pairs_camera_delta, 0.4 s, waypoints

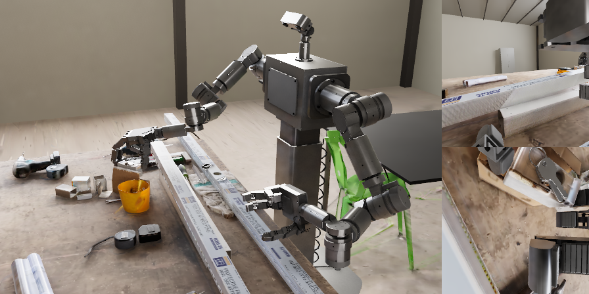R -344 62 2015, -6 99 14, 79 13 -59, 83, tips -58 -45 147, -91 -153 147, -52 -147 140, -6 -90 64. L 115 216 1540, -88 45 -18, -44 -58 68, 129, tips -62 47 146, -94 191 126, -74 219 119, -11 105 32. Camera 861, 0 -94 -34

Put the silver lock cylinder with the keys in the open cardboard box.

R: position x=+2 y=+1 z=-3 rotation rx=+0.1 ry=+0.0 rz=+0.0 grip=-2 thumb thumb_x=+0 thumb_y=+1 thumb_z=+0 index index_x=+1 index_y=+1 index_z=+0 middle middle_x=+1 middle_y=+1 middle_z=+0 | L: position x=+0 y=+0 z=+0 grip=+1 thumb thumb_x=+0 thumb_y=+0 thumb_z=+0 index index_x=+0 index_y=+0 index_z=+0
